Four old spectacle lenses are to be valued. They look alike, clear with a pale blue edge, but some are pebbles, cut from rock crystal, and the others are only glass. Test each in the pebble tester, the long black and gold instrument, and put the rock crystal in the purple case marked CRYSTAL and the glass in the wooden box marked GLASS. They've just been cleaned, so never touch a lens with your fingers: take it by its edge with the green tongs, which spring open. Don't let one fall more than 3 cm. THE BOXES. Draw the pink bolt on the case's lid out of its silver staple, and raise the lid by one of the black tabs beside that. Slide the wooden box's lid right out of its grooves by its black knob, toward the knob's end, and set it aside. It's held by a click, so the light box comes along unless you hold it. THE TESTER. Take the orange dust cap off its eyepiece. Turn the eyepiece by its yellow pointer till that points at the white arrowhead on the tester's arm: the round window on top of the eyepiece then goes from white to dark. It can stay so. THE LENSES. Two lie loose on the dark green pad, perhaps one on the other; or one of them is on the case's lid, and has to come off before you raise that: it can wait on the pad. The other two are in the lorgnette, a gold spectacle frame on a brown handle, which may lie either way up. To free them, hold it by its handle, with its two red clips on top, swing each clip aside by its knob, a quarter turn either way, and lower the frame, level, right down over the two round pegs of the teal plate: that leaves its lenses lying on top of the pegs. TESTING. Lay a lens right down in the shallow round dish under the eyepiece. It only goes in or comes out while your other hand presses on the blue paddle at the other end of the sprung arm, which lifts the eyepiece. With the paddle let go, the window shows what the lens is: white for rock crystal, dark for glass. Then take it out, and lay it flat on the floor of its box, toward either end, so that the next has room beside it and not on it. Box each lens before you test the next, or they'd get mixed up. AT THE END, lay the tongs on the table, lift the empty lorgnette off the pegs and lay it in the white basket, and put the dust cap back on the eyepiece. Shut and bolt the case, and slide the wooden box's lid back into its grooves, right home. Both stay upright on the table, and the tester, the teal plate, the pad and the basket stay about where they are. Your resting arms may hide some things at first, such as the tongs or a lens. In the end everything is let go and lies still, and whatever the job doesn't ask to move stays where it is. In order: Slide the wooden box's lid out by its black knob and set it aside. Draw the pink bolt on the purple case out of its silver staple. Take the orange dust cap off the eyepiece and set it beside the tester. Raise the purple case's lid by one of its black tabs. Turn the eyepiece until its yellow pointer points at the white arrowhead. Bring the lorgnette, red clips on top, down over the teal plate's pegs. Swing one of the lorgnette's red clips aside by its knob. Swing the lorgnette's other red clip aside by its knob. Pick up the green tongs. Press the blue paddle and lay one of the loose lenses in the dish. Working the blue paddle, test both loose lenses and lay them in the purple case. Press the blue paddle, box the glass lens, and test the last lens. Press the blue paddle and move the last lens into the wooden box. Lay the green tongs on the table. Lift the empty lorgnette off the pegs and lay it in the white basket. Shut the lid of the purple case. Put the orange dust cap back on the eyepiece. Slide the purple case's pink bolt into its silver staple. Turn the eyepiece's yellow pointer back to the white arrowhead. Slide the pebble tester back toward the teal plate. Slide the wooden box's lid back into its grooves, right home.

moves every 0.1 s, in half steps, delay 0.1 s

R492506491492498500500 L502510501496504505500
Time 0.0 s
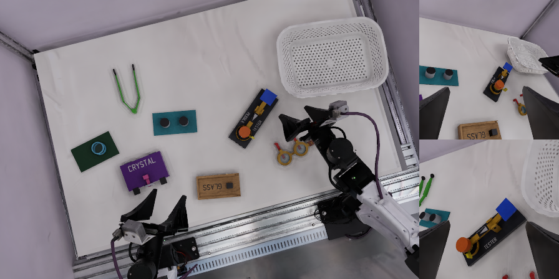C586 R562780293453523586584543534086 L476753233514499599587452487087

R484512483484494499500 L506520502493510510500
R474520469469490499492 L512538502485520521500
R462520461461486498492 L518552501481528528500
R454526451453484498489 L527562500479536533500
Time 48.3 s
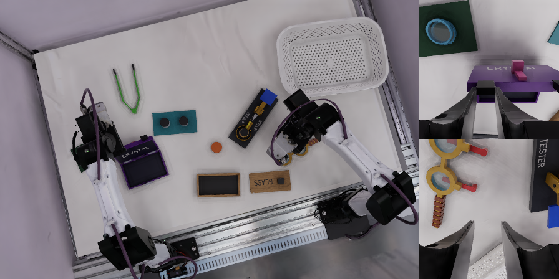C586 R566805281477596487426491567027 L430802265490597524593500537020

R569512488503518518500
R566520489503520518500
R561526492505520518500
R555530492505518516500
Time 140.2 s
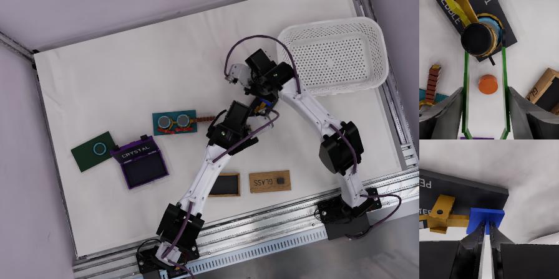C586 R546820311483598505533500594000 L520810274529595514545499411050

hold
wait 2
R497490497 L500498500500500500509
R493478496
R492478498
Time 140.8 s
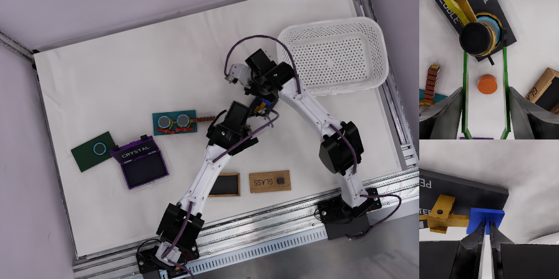C586 R546820311484599505533501594000 L520810274529595513545499411052

R494474498
R495472496
R495470496
R495474496
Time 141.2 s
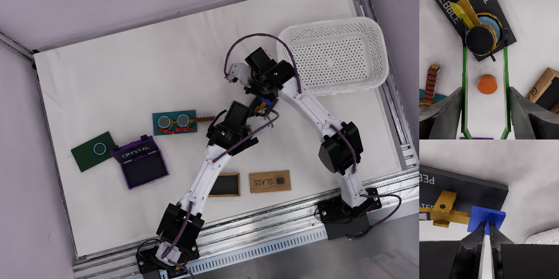C586 R546817311484599504533501594000 L520810274529595513545499411052

R494474498
R496472499
R494468500
R496472501
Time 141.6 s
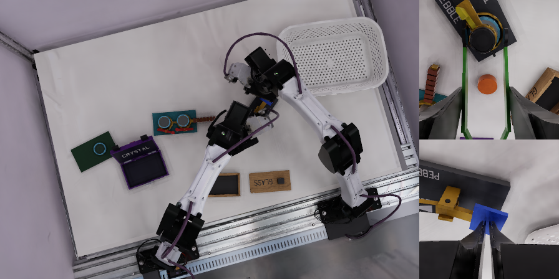C586 R546815310484599503533502595000 L520810274529595513545499411052

R495476503
R496480505506502502500
R496482507508502502500
R495480509508502502500
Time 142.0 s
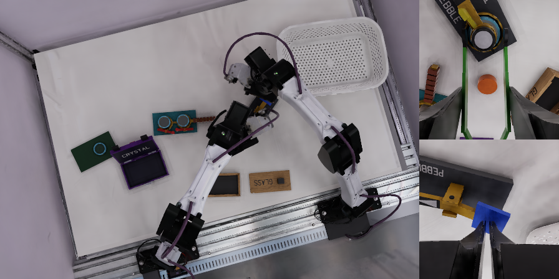C586 R546814309485599502533503594000 L520810274529595513545499411052

R495482509508502502500
R495482509508502502500
R495482509508500502500
R497482510508500502500
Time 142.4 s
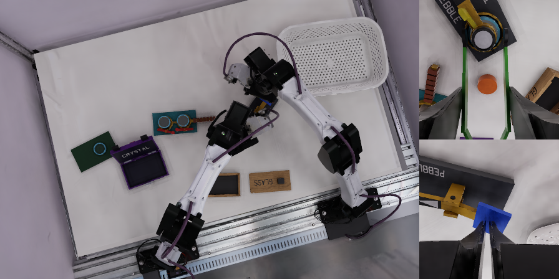C586 R546814309485599502533503594000 L520810274529595513545499411052

R496482511508500502500
R499484510508500502500
R499484510506500502500
R500488506
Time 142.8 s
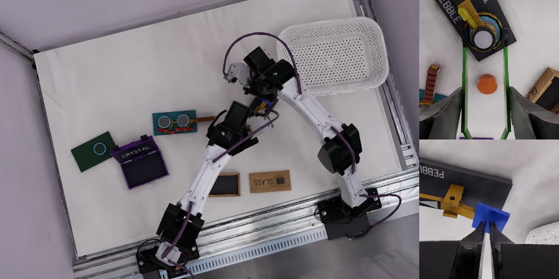C586 R546814310485599504533502594000 L520810274529595513545499411052

R499488504
R499490502
R500492500
R500492500
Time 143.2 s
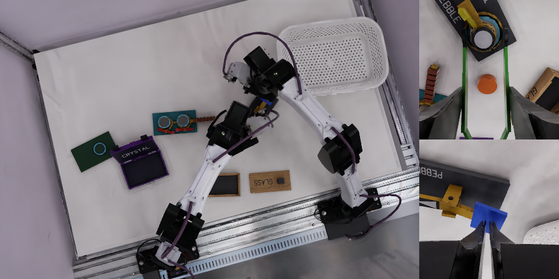C586 R546813310485599505533501594000 L520810274529595513545499411052

R500494500
hold
hold
hold
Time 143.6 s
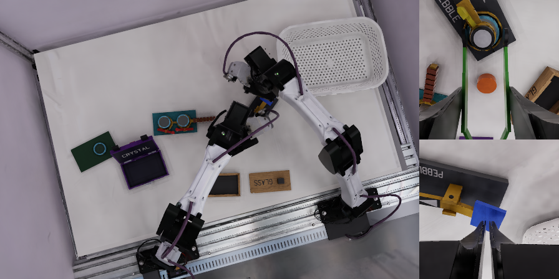C586 R545812311484599506533500594000 L520810273529595513545499411052

R501504498
R501504498
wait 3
R504514499 L499500502502500501490
R508526502
R508538502
R506548502 L500500500501500498491
R504546501 L500500500501500498491
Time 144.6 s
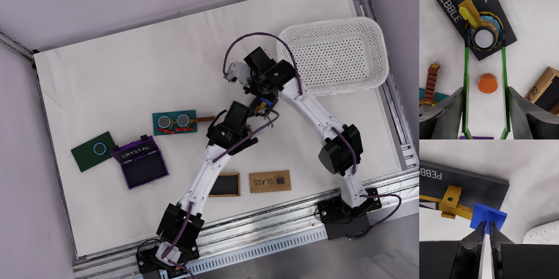C586 R546814310484599505533500594000 L520810274529595514545499411050

R501546502 L502500501501502498491
R501544502
R501542502
R502538501 L502490501503500497490
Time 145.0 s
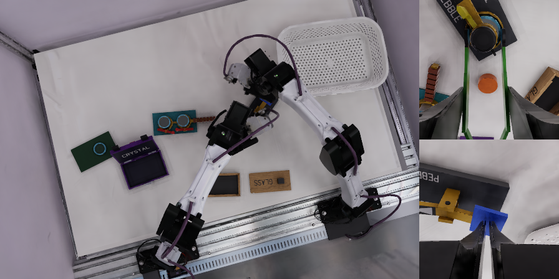C586 R546816311484598506533499594000 L520810274529595514545499411049

R502536501 L501478502506500495490
R502536501 L500480500
R502534501 L498488499
R500530500 L480494490
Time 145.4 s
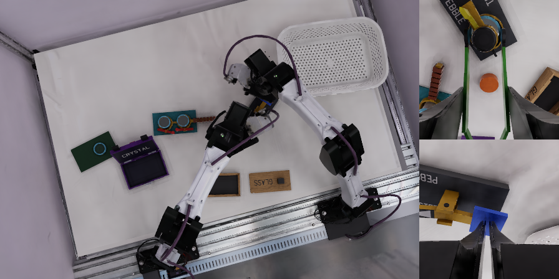C586 R546817311484598507533499594000 L520807274531594516545501411049

R500524500 L459496483
R500520500 L442492472
R501518498 L428488468
R501516498 L423478464
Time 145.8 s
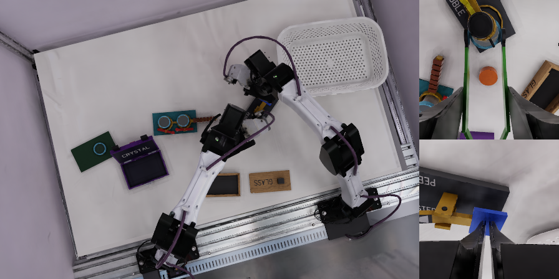C586 R546818311484598507533499594000 L517804272532593518545502411049

R501516498 L424470460494502505490
R501512498 L446480465493502504490
R501510498 L450472464492502506490
R501508498 L450468460490500505490
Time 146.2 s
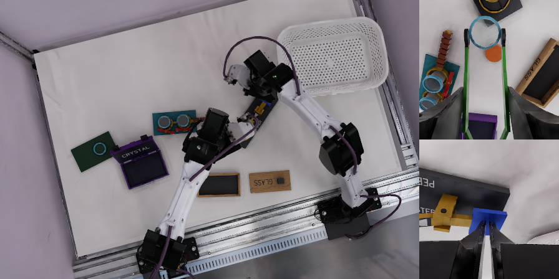C586 R546819311484599506532499595000 L507796269532592522547505412049

R501506498 L450464460488500507490
R501506498 L439452460490496505490
R501504498 L436442464494496505490
L440446465495496503490
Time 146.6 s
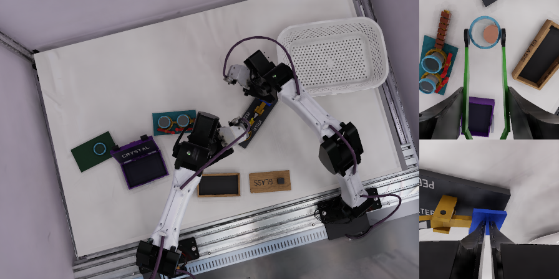C586 R546820311484599506533500595000 L499789265530593521549503413049

L433450461495494503490
L429454457493492502490
L433464459491492503490
L428470455493488504490
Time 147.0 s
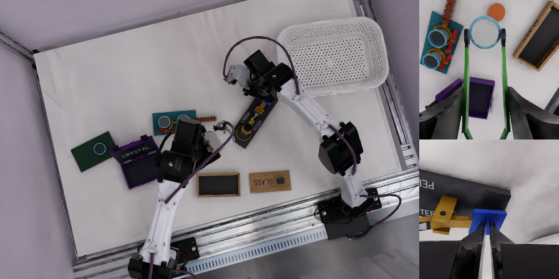C586 R546820311484599505533500595000 L491781261529593523553505415049

L426476454493488502490
L428484455493488502490
L423498451491484501490
L422514449489482503490
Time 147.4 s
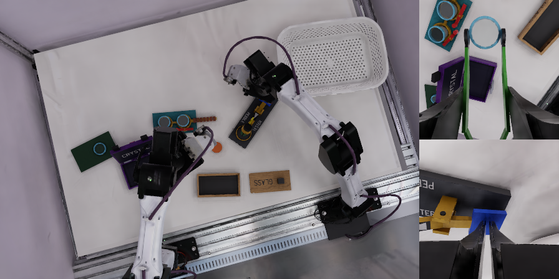C586 R546820311484599505533500595000 L480774256527592529560507421049

L428526449485484502490
L427536451485482502490
L427542452487480500490
L432546456488482498490
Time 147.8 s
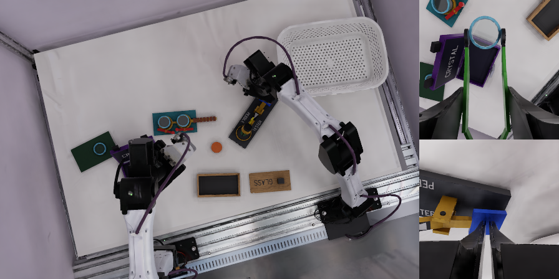C586 R546820311484599505533500595000 L468774250523592531569507428049

L433552461492480500490
L434556469494482500490
L441560474494482498490
L441566476496482499490
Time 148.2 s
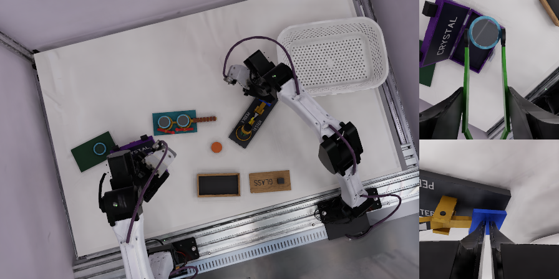C586 R546820311484599505533500595000 L457780243518593532578506438049

L441572480498482499490
L448572480498486499490
L448576484498486499490
L452578487498488499490
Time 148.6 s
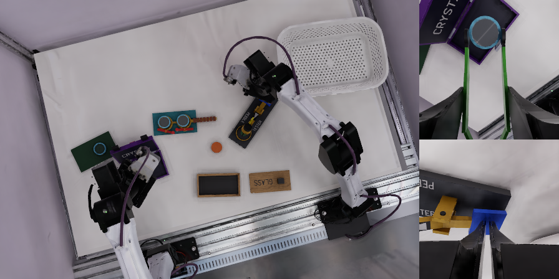C586 R546820311484599505533500595000 L448788238514593534585506448049

L456578487498488499490
L462572488498490499490
L471562493500494500490
L476554497500496500490
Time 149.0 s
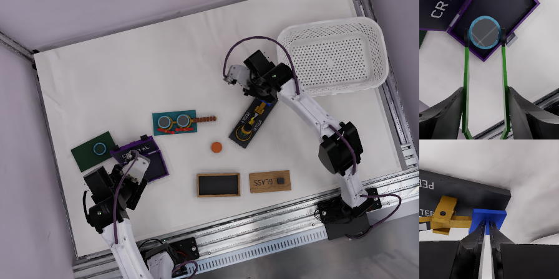C586 R546820311484599505533500595000 L442798235511593535589506455049

L480548496499498498490
L485542495497498497490
L489536495
L494538492495500496490
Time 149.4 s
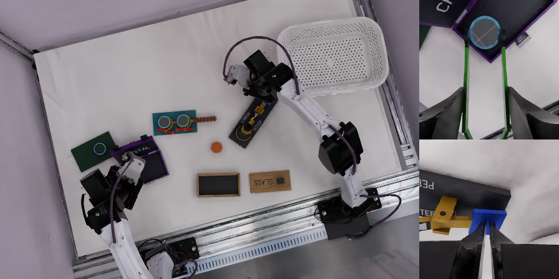C586 R546820311484599505533500595000 L439802235508592537590509458049

L497540491494500494490
L495542488494498494490
L495540488494498494490
L497538489494498494490
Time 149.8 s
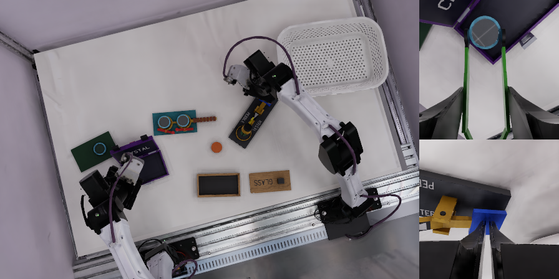C586 R546820311484599505533500595000 L437805235507592538591509460049

L499534489492500493490
L501530490492502493490
L503528490492502493490
L505528491492502493490
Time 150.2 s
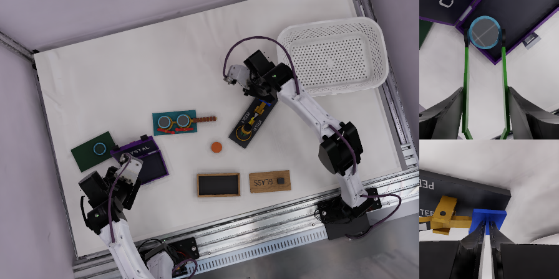C586 R546820311484599505533500595000 L437805235507592539591510460049

L505528491492502493490
L505528489490502493490
L505526489490500493490
L503520490493500496490
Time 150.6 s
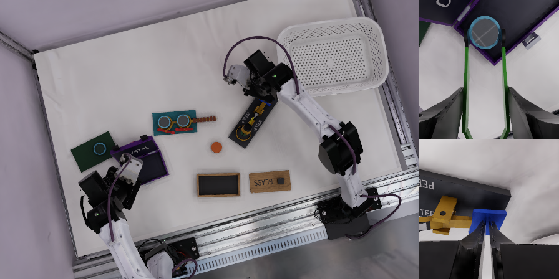C586 R546820311484599505533500595000 L437808234509593537591507459049

L504510495
hold
hold
hold
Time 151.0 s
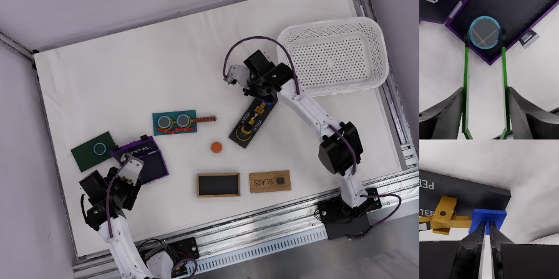C586 R546820311484599505533500595000 L437809234510593535591506459049

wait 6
L501500502
L503504505499500498490
L501510504
L499518504495500496490
L499516504495500496490
L501520504494500494490
L501520502494498494490
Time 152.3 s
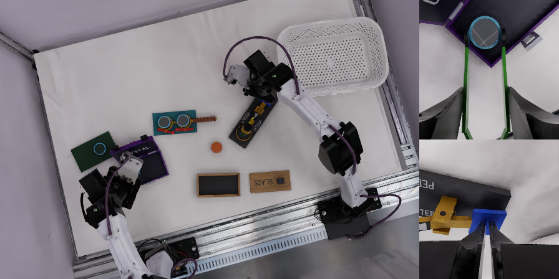C586 R546820311484599505533500595000 L437811234511594534591504459049

L499518504495498496490
L499518504495498496490
L499520504494498494490
L501516502494500494490
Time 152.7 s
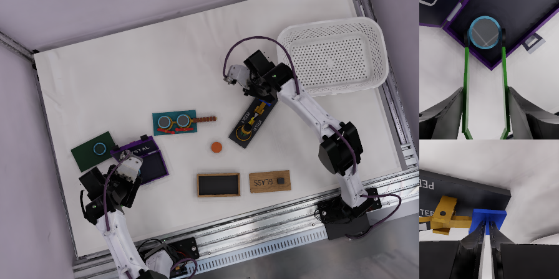C586 R546820311484599505533500595000 L437813234512594532591502459049

L502512501495500496490
L501504502
hold
hold
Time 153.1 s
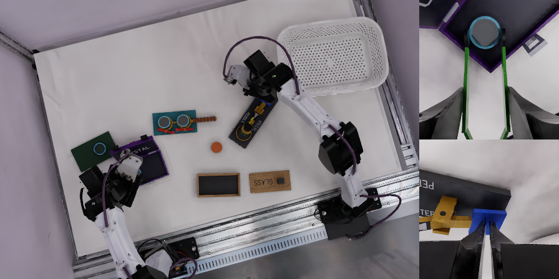C586 R546820311484599505533500595000 L437815234513594530591500459049

hold
hold
L500500500499498498507
hold
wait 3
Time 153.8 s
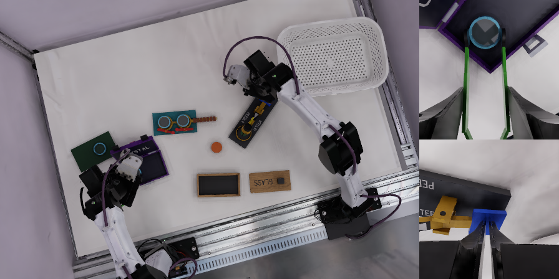C586 R546820311484599505533500595000 L437815234514595530591499459050

hold
L499496502
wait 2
L500500500500500500508
hold
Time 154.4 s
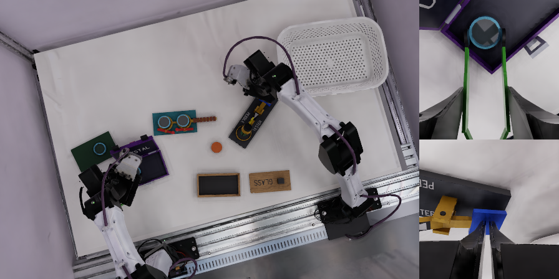C586 R546820311484599505533500595000 L436815235514594530592500460050

hold
hold
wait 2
L501500498500500500509
hold
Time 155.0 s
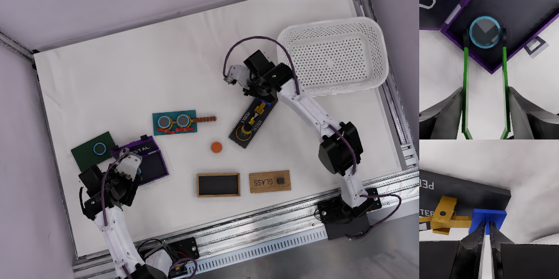C586 R546820311484599505533500595000 L436815235514594530592500460051

hold
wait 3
L498488501505500504500
L495474503510500507500
L495470503512500510500
